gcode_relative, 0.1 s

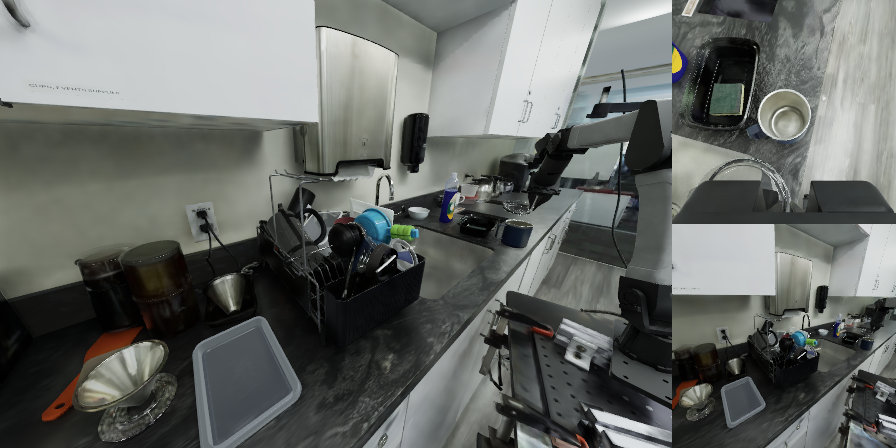R 268 -379 197, 20 -54 -82, -97 -25 -8, 6. Camera 126 618 410, 74 -57 -35, -61 -79 -1

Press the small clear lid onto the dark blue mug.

G91 G1 X-1.8 Y-4.9 Z-4.5 A-0.1 B0.1 C-0.2 S0.0
